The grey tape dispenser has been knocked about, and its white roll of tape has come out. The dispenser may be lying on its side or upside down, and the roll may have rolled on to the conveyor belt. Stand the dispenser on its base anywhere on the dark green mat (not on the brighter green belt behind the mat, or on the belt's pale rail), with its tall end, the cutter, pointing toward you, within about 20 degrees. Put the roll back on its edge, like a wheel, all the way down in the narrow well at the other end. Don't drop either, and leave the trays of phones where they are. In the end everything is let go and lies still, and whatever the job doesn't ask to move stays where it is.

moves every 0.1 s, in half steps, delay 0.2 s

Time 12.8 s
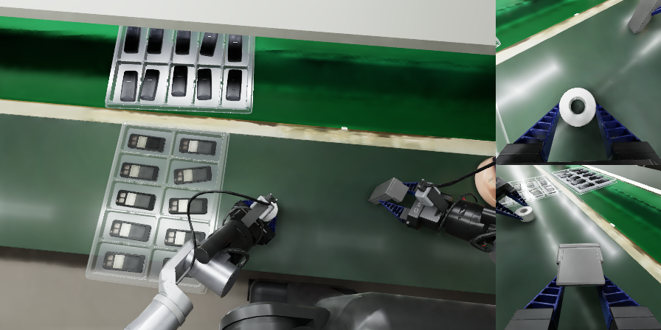C575 R593707288434561544555500583050e676618224 L515716280549570552573500431063e452629197

R473474510505472476490 L506470527483470497490
R478486511511472475490 L505484525482470492490
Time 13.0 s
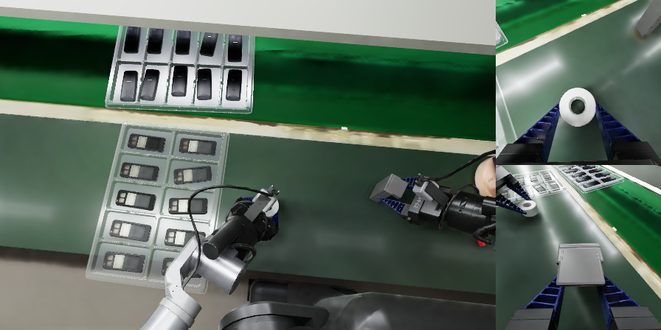C575 R591704289435565539550497587050e676615228 L516713282545573552578497437063e456632194

R479496507511472473490 L503492524480472492490
R477494507511472475490 L503490524480472492490
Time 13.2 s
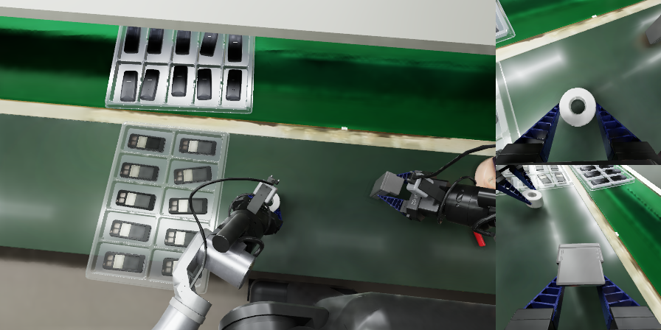C575 R590702291438570535541491591050e675614232 L516711284540576551584492447063e460636193

R477494509513472475490 L505490523480472492490
R477496507513472475490 L505492522480472492490
